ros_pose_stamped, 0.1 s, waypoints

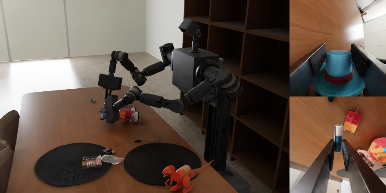R 526 -245 119, 24 15 -96, -72 69 -7, 13. L 599 -76 74, 37 -74 -56, -14 -65 75, 45. Camera 946 1679 845, -32 -88 -34, -94 34 0
right_pose: {position: {x: 0.5256, y: -0.2448, z: 0.1188}, orientation: {x: -0.390, y: 0.909, z: 0.022, w: 0.144}}
right_gripper: {position: 0.0132}
left_pose: {position: {x: 0.5992, y: -0.0758, z: 0.0745}, orientation: {x: 0.884, y: 0.017, z: 0.202, w: 0.421}}
left_gripper: {position: 0.0449}

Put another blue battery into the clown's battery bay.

right_pose: {position: {x: 0.4846, y: -0.1406, z: 0.1429}, orientation: {x: -0.165, y: 0.972, z: 0.072, w: 0.150}}
right_gripper: {position: 0.0065}
left_pose: {position: {x: 0.5990, y: -0.0760, z: 0.0744}, orientation: {x: 0.885, y: 0.018, z: 0.199, w: 0.421}}
left_gripper: {position: 0.0380}
